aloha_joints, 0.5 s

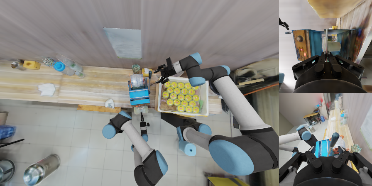R joints -170 -84 101 -101 -37 -80, 436 15 619, -20 78 -60, 97 6 -24, 85. L joints -316 -25 126 -101 -53 -90, 119 120 165, 99 12 1, 1 0 -100, 6. Camera 215 137 1280, 15 1 -99, 0 -100 -1
[-5.510, -0.436, 2.206, -1.755, -0.917, -1.577, 0.07, -2.966, -1.470, 1.766, -1.771, -0.646, -1.388, 1.00]

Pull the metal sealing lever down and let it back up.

[-5.589, -0.453, 2.146, -1.687, -0.999, -1.574, 0.03, -2.973, -1.571, 1.935, -1.925, -0.682, -1.371, 1.00]
